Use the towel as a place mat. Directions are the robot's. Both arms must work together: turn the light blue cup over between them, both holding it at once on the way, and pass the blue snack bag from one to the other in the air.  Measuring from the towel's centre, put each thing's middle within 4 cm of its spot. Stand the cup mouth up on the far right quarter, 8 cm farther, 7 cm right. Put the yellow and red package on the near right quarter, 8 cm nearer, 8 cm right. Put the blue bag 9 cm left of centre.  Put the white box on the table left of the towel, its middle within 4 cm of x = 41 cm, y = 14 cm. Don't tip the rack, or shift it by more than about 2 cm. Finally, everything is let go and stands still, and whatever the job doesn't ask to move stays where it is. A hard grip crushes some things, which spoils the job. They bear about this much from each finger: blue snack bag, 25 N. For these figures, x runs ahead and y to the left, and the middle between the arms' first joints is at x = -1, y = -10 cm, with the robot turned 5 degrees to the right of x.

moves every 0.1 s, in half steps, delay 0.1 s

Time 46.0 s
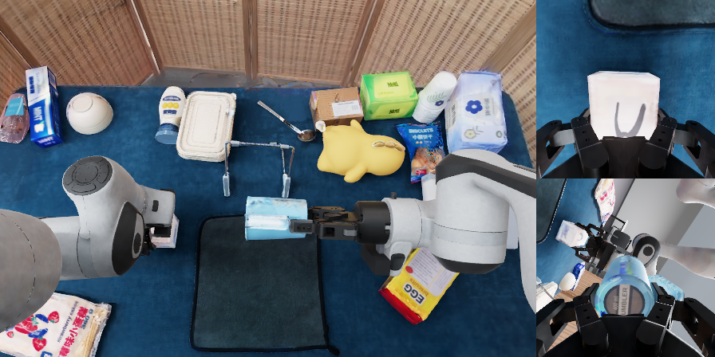C567 R508651293400500503498413450064e563554222 L433704301500600500497500400065e433551232

hold
hold
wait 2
L501500501500500500520
L501500501500500500520
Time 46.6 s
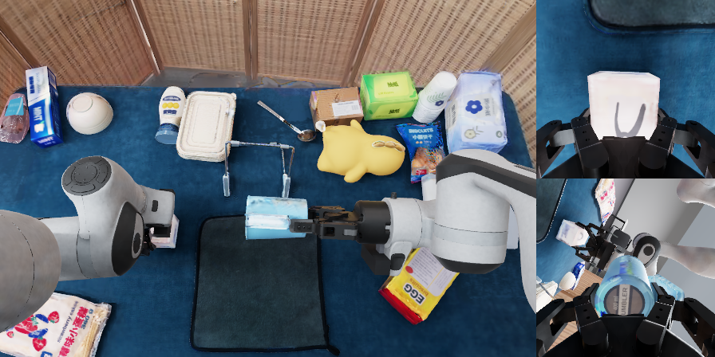C567 R508651293400500504498413450064e563554222 L433704301500600500497500400065e433551232

L500500500500500500520
L500500500499500501513
L500478500
L499458501
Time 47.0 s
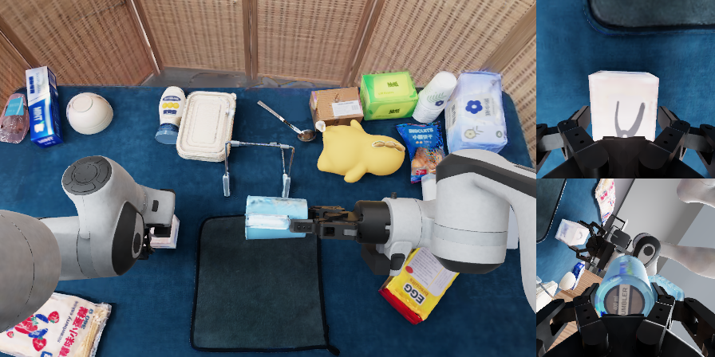C567 R508651293400500504498413450064e563554222 L433703301500600500497500400085e433551230

L506422500501500493500
L511406494502502486500
L529416489503504467500
L542438487502506453500
